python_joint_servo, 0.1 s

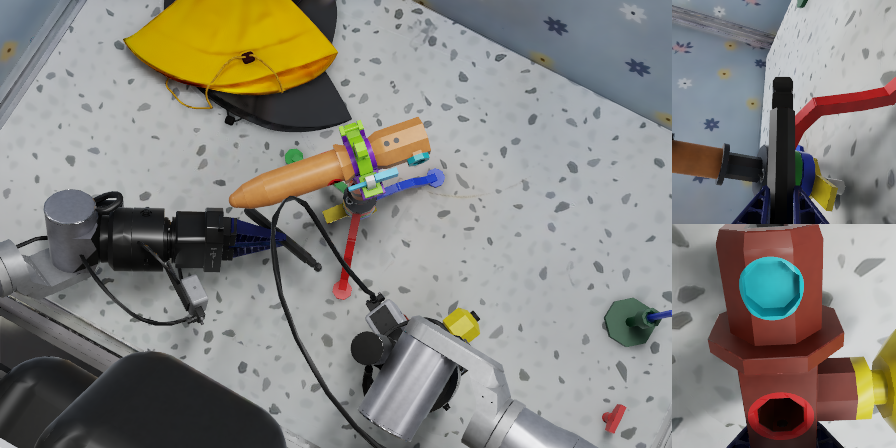R joints -68 -64 80 -131 -58 84 -68, 275 -214 111, 14 -10 -99, 90 -40 17, 26. L joints 0 43 -32 -94 146 34 -75, 328 67 108, 45 -87 -17, -36 0 -93, 13. Camera 191 -101 1317, 16 9 -98, 48 -87 0
right.servo_j([-1.186, -1.114, 1.393, -2.281, -1.015, 1.463, -1.181])
right.gripper.move(0.026)
left.servo_j([-0.007, 0.748, -0.551, -1.634, 2.551, 0.588, -1.307])
left.gripper.move(0.013)

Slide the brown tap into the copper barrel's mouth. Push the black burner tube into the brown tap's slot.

right.gripper.move(0.000)
left.servo_j([-0.045, 0.634, -0.536, -1.552, 2.508, 0.668, -1.151])
left.gripper.move(0.000)
